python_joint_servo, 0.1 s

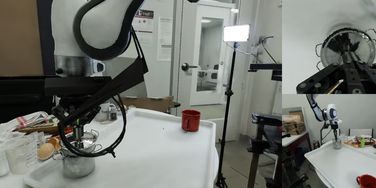R joints 9 48 4 -94 -15 145 69, 676 145 119, 7 -5 -100, 71 71 1, 2. Camera 345 485 323, 38 -90 -20, -92 -39 1
arm.servo_j([0.149, 0.846, 0.078, -1.640, -0.269, 2.526, 1.207])
arm.gripper.move(0.002)

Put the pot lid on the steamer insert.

arm.servo_j([0.140, 0.846, 0.085, -1.646, -0.266, 2.538, 1.193])
arm.gripper.move(0.030)
